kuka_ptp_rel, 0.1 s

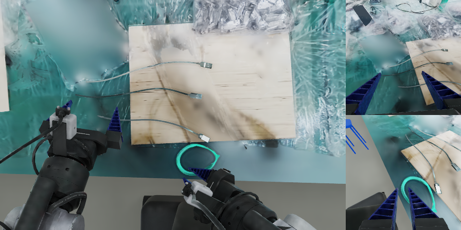R joints 9 -35 49 -122 -19 38 -107, 185 16 29, 36 68 -64, 89 -46 1, 26. L joints 26 11 -5 -134 13 45 95, 338 227 106, 81 -11 -58, -13 -99 0, 103. Camera 303 -9 856, 3 8 -100, 2 -100 -8

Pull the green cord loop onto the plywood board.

R: PTP_REL {A1 -0.09, A2 0.16, A3 0.14, A4 0.71, A5 -0.01, A6 -0.52, A7 -0.16}
R: GRIP(25.8)
